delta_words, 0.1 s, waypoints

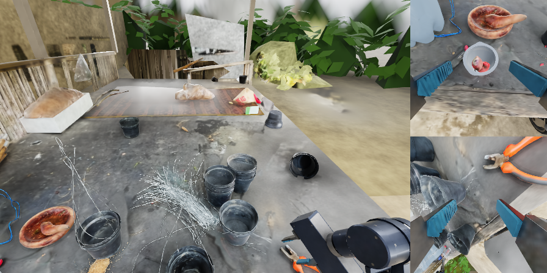R 271 595 342, -28 87 41, 50 50 -71, 61. L -671 645 270, -6 71 70, 100 0 9, 88. Base. Camera 754, 0 50 87, 100 -1 0

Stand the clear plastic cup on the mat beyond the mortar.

R right 0 tipaway 0 open 1 L right 1 down 9 away 13 close 1 B500500500
